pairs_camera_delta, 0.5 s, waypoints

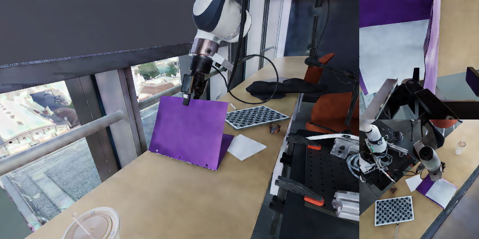R 40 -57 641, -24 95 21, -52 6 -85, 63. Camera 414, -9 -90 -42

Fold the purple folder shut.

position x=+31 y=+17 z=+63 rotation rx=-13.7 ry=-2.8 rz=+7.5 grip=+7
